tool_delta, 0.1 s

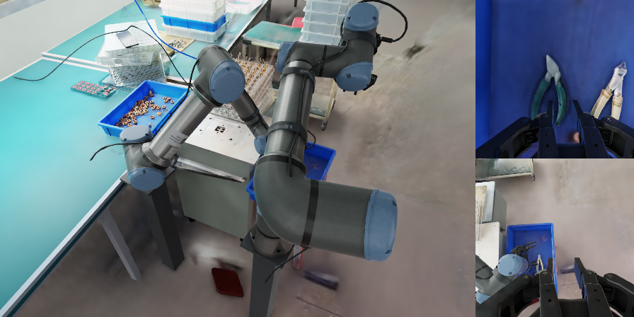R 364 541 863, 25 88 41, 86 -1 -52, 30. L 221 1099 962, 0 100 0, 96 0 -29, 27. Camera 962, 0 70 71, 100 0 0

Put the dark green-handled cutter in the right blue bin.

R500500500500500500499 L500500467500500500499
